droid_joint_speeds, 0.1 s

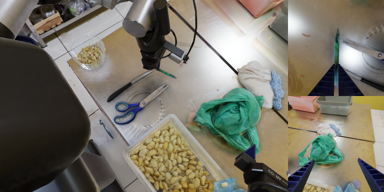R joints -19 -46 -29 -132 -60 92 -83, 439 -315 256, 79 23 -57, 28 -96 1, 103. L joints -80 58 -73 -96 87 66 95, 426 118 69, 13 -24 -96, -89 -46 0, 10. Camera 166 -143 785, 20 26 -94, 82 -58 1

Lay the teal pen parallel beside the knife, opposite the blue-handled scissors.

[0.00, 0.00, 0.00, 0.00, 0.00, 0.00, 0.00, 0.00, -0.01, 0.18, -0.11, -0.52, -0.37, 0.10, -1.13, 1.00]
